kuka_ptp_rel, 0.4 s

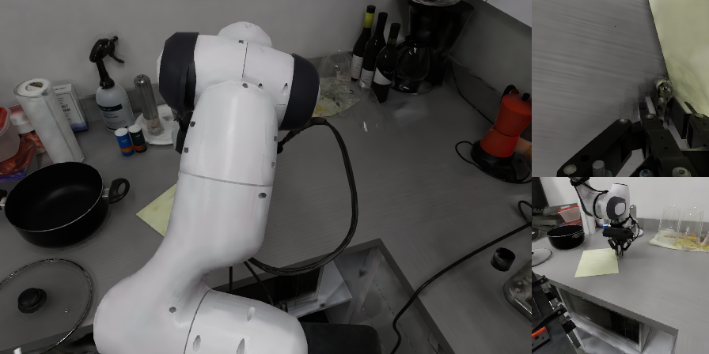R joints -12 43 16 -110 -15 149 -21, 597 75 15, -5 8 -100, -57 82 9, 21. Camera -176 -84 874, 69 2 -73, 3 -100 0

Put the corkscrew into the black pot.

PTP_REL {A1 1.76, A2 -1.64, A3 0.44, A4 -3.51, A5 -1.13, A6 1.78, A7 0.55}
GRIP(20.7)
